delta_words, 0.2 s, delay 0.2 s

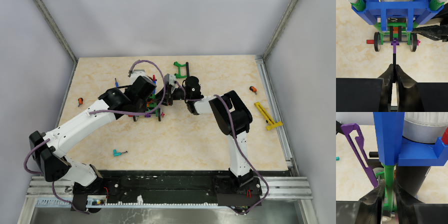R -97 810 531, -100 -1 1, 1 0 100, 12. L -142 726 450, 0 72 69, 100 1 -1, 5. Camera 946, -3 87 49, 100 4 0

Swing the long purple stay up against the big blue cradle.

R close 12 L right 1 up 1 away 24 tipnear 3 tipleft 1 close 5
